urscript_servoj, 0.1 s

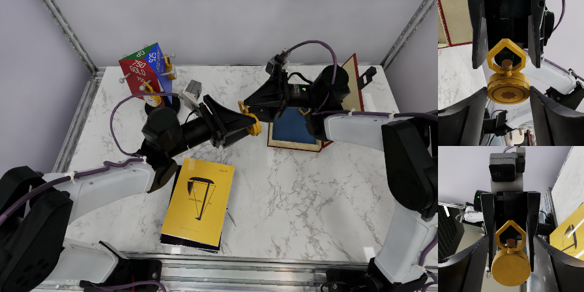R joints 18 118 69 64 -72 95, 359 -1 243, -2 100 9, 15 9 -99, 55. L joints -30 90 39 50 30 -78, 314 -4 236, 50 -86 0, -17 -10 98, 51. Camera -3 24 704, 48 7 -87, 5 -100 -5
servoj([0.3145, 2.0596, 1.1989, 1.1192, -1.2562, 1.6645]) # right
rq_move(95) # right
servoj([-0.5206, 1.5622, 0.6891, 0.8729, 0.5284, -1.3605]) # left
rq_move(105) # left

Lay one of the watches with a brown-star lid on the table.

servoj([0.3069, 2.0587, 1.2073, 1.1175, -1.2644, 1.6666]) # right
rq_move(91) # right
rq_move(146) # left
